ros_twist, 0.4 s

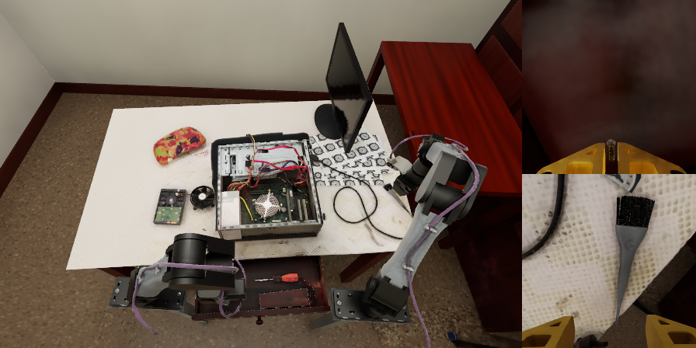R 405 -507 102, 3 -2 -100, 58 -81 3, 38. L 40 139 -21, 15 1 -99, -17 -98 -4, 3. Camera -110 -12 1003, 52 3 -85, 5 -100 0

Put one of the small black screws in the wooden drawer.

right_twist: {linear: {x: 0.017, y: -0.017, z: -0.017}, angular: {x: 0.01, y: 0.00, z: -0.07}}
right_gripper: {position: 0.039}
left_twist: {linear: {x: 0.000, y: 0.001, z: -0.024}, angular: {x: 0.00, y: 0.01, z: 0.01}}
left_gripper: {position: 0.000}
